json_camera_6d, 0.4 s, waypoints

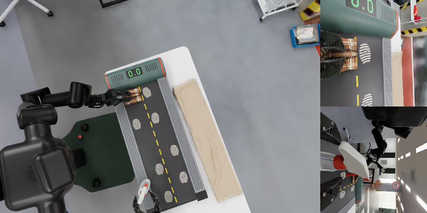R -96 451 1187, -39 -91 16, 92 -39 5, 70. L -180 -65 1402, 74 -14 66, 28 95 -11, 12. Camera 1477, 1 -12 -99
{"right": {"position": [-0.096, 0.451, 1.187], "rotation": [-0.015, -0.172, -0.985, 0.920, -0.389, 0.054], "gripper": 0.070}, "left": {"position": [-0.180, -0.065, 1.402], "rotation": [0.616, -0.265, -0.742, 0.276, 0.954, -0.112], "gripper": 0.012}}

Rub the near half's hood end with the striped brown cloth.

{"right": {"position": [-0.096, 0.451, 1.187], "rotation": [-0.012, -0.171, -0.985, 0.920, -0.388, 0.056], "gripper": 0.070}, "left": {"position": [-0.180, -0.064, 1.413], "rotation": [0.616, -0.270, -0.740, 0.282, 0.953, -0.112], "gripper": 0.000}}
